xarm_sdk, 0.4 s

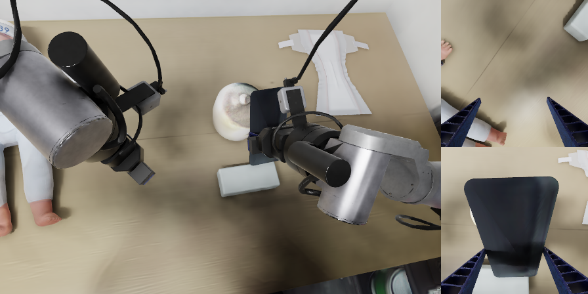R 396 -24 144, 61 9 -78, 18 -98 2, 88. L 339 281 168, 18 -18 -97, -72 -70 0, 102. Camera 152 199 709, 34 -18 -93, -7 -98 16
right.set_servo_cartesian([395.9, -23.9, 144.4, 178.4, -38.4, 11.1])
right.set_gripper_position(727)
left.set_servo_cartesian([339.5, 280.7, 167.7, -179.9, -14.6, -45.7])
left.set_gripper_position(839)

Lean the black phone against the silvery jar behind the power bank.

right.set_servo_cartesian([407.0, -2.4, 138.7, 179.3, -42.6, 8.5])
right.set_gripper_position(389)
left.set_servo_cartesian([339.4, 280.9, 167.8, -179.9, -14.6, -45.7])
left.set_gripper_position(850)
